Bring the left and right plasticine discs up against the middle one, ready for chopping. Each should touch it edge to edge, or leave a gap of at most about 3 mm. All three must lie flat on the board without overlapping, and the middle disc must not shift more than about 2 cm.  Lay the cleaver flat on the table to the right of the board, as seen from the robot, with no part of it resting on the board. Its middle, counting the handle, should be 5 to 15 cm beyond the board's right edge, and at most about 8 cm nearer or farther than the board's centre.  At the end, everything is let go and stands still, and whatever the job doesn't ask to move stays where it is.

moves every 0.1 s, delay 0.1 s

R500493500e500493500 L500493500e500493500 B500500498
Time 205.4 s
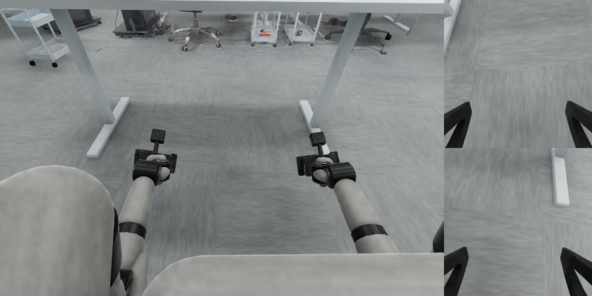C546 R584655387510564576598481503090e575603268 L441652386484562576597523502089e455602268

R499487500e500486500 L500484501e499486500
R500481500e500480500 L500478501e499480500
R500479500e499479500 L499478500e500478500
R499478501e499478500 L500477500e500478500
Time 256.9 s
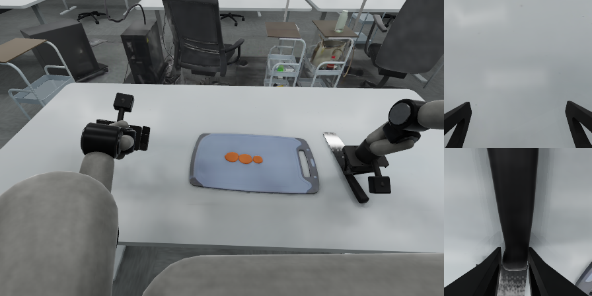C546 R598634356500599516400500499026e602527289 L429613376483562576597523503089e444600261

R500501502
R500501502
hold
hold
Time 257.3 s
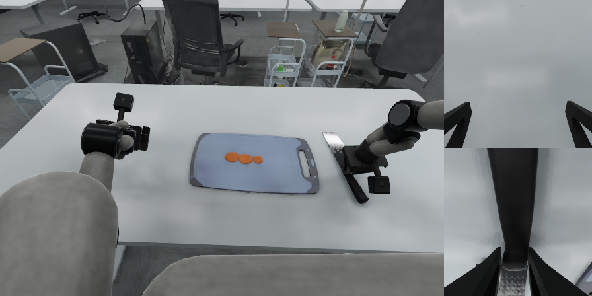C546 R598635356500599517400500499026e601528289 L429613376483562576597523503089e444600261

R500500500501500500527
R500500500500500500527
R500500499500500500524
R500500498499500500505
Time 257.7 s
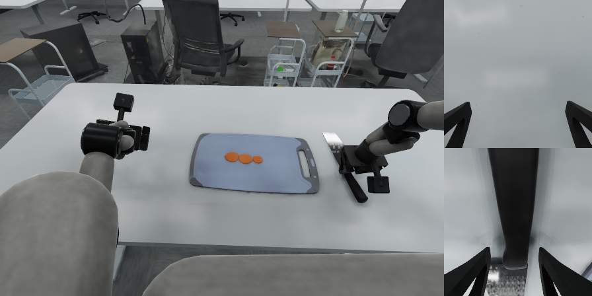C546 R598635357500598518400500499049e601528289 L429613376483562576597523503089e444600261

hold
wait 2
R500493498
R500486497
R500472495
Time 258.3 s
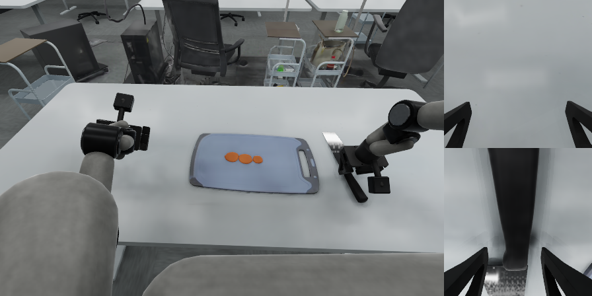C546 R598634356499599517400500499051e602527288 L429613376483562576597523503089e444600261

R500461494
R503456493
R503456493
R502474494
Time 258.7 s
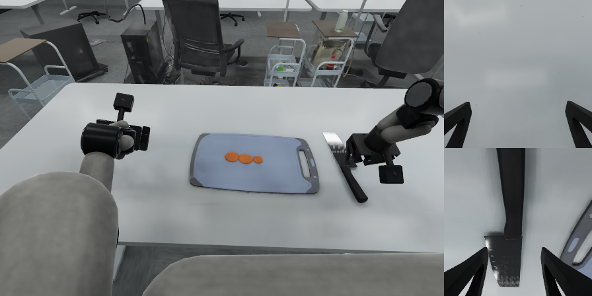C546 R597620354498598517400499498051e603519283 L429613376483562576597523503089e444600261

R502491497
R501502496
R500503496
R499502497
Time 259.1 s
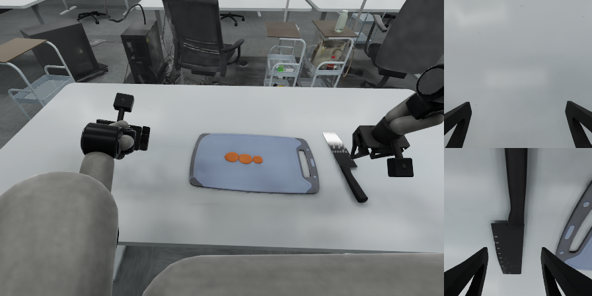C546 R598615354499598518400500499051e604515281 L429613376483562576597523503089e444600261

hold
hold
hold
hold
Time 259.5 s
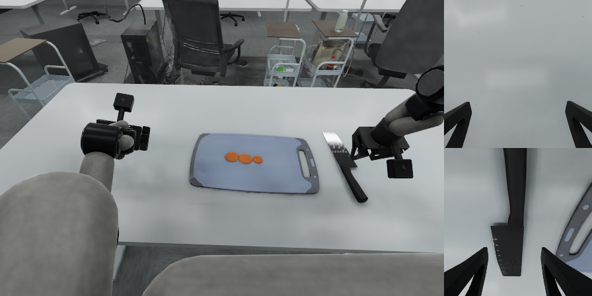C546 R598615353499598518400500499051e604515281 L429613376483562576597523503089e444600261

hold
hold
hold
hold
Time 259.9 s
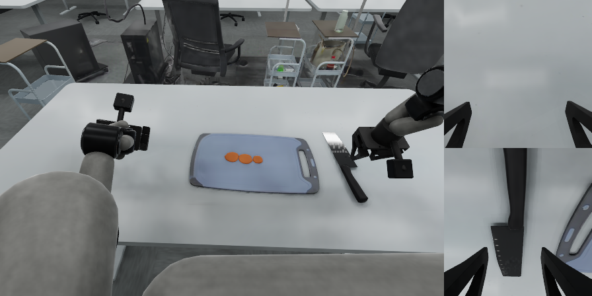C546 R598615353500598518400500499051e604515281 L429613376483562576597523503089e444600261

hold
hold
hold
hold
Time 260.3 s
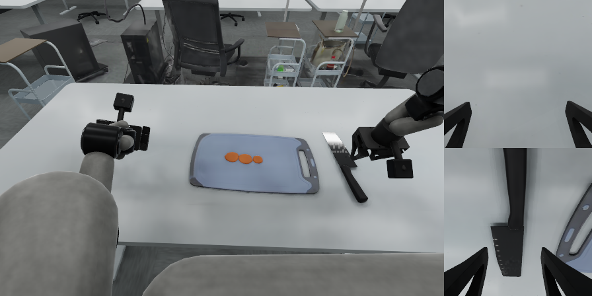C546 R598615353500598518400500499051e604515281 L429613376483562576597523503089e444600261

hold
hold
hold
hold
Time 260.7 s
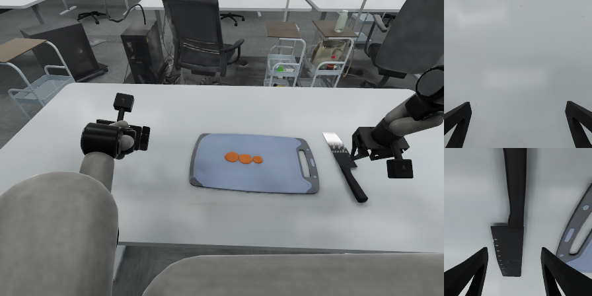C546 R598615353500598518400500499051e604515281 L429613376483562576597523503089e444600261

done
